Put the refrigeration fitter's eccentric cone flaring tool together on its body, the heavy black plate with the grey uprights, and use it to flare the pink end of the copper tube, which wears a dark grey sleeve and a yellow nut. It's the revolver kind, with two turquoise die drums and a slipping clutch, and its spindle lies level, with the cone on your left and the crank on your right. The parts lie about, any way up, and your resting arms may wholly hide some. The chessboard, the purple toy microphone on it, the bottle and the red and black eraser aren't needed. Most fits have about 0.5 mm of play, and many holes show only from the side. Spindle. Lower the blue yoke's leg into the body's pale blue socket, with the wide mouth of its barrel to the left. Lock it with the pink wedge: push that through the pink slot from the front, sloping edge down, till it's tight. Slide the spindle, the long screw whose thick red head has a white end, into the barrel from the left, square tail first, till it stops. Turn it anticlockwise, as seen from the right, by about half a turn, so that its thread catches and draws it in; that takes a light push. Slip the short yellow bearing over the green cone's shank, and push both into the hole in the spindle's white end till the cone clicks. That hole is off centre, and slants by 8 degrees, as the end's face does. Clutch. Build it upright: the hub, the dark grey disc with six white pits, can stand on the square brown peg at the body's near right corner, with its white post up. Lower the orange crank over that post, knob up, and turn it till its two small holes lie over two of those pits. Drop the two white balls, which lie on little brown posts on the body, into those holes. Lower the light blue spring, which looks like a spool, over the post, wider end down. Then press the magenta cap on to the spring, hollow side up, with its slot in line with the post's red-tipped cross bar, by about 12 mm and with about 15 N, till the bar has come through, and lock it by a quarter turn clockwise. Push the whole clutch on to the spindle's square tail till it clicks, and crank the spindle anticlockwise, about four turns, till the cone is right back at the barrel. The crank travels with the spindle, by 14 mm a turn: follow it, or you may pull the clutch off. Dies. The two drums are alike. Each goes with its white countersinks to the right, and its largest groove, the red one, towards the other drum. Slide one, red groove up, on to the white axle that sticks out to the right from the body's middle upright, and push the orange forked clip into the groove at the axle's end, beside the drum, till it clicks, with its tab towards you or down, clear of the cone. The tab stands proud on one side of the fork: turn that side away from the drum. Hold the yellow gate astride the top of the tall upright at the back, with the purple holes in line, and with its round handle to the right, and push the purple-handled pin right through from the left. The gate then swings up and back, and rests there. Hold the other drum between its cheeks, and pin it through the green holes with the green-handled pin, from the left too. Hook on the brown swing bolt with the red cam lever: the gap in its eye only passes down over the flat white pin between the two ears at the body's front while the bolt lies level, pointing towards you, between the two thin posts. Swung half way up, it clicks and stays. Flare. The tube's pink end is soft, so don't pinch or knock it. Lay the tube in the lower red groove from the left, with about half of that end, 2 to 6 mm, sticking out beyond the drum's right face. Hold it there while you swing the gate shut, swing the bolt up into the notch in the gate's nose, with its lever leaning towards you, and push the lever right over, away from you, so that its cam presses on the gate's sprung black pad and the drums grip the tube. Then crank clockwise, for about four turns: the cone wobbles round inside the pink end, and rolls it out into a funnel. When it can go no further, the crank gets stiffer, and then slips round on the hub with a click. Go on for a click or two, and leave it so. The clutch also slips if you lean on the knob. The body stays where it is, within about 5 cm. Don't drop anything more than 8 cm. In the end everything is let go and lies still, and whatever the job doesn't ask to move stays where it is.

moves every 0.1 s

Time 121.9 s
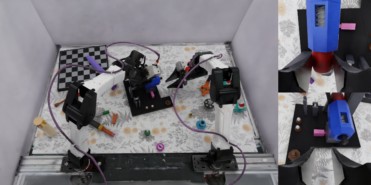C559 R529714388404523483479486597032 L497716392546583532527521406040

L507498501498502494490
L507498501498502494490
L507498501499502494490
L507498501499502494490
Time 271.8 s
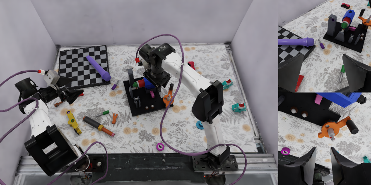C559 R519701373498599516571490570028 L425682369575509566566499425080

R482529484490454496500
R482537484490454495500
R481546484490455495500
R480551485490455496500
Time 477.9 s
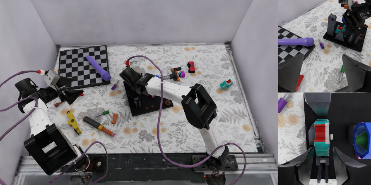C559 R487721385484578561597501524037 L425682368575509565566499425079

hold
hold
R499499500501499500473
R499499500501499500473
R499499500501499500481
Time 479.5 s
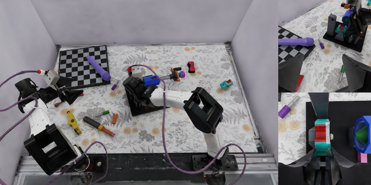C559 R487722384480562576597502524024 L425682368575509565566499425079

R498501500516500503490
R497500500513500503490
R498499500508499502490
R498499500505499502490
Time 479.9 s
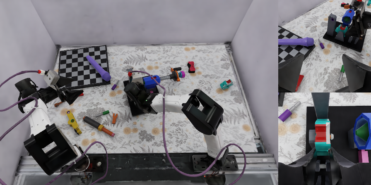C559 R487723384479551583597500524024 L425682368575509565566499425079

R498499500503499502490
R497499499
R497498499
R497498499
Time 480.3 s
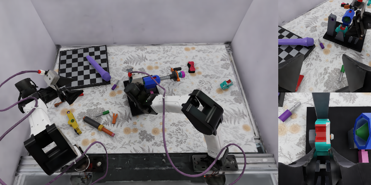C559 R487723384479550584597500524024 L425682368575509565566499425079

R497498499
R497498499
R497498499
R497498499
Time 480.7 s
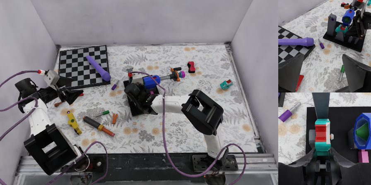C559 R487723384479550584597500524024 L425682368575509565566499425079

R497498499
R497498499
R498498500
R497499499499500502490
R496499499497500502490
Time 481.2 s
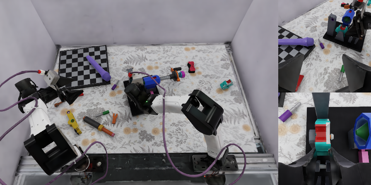C559 R487723384479550584597500524024 L425682368575509565566499425079

R494498498497499502490
R493498497497499502490
R493498497497499502490
R493498497497499502490
R497498500498500501490
R500499502
R500499502
hold
R498499500
R498498500
R498499500
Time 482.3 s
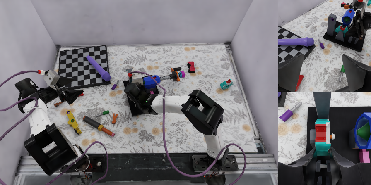C559 R487723384478550584597501525024 L425682368575509565566499425079

R499499500
hold
hold
hold
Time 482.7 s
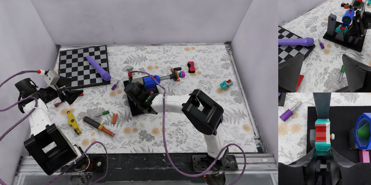C559 R487723384478551583597501525024 L425682368575509565566499425079

hold
hold
hold
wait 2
R499499500500501500524
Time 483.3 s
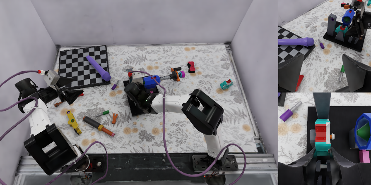C559 R487723384478551583597501525025 L425682368575509565566499425079

R499499500500501500524
R499499500500501500521
R502502499
R503503499
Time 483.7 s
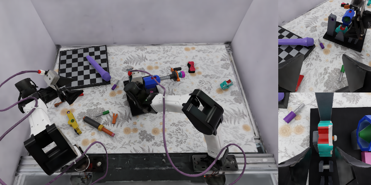C559 R486722384477551583597503525046 L425682368575509565566499425079

R503503499
R503503499
R504498492
R505494486501500499500
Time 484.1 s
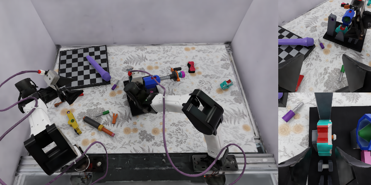C559 R486723384478552583597503525046 L425682368575509565566499425079

R507491483
R508488480
R508486481
R508487484
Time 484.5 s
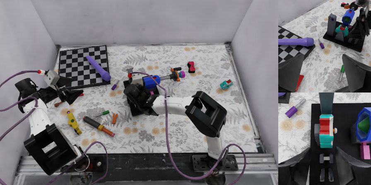C559 R486720379477551583597503526046 L425682368575509565566499425079

R509491486
R510495487
R510496487
R510494487
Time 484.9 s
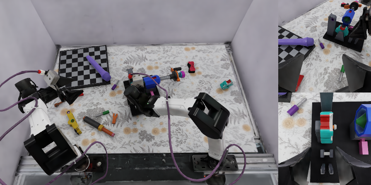C559 R487719377477551583597503525046 L425682368575509565566499425079

R509494489
R509495491
R508497493
R508499494
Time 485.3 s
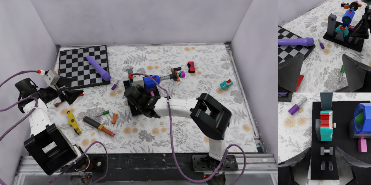C559 R487717376477551583597503525046 L425682368575509565566499425079

R508499495
R507499495
R506498496
R503497498
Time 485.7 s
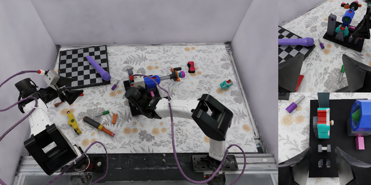C559 R489717375478551583597502525046 L425682368575509565566499425079

R501498499
hold
hold
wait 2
R508494503498499499500 L505505499496499502500
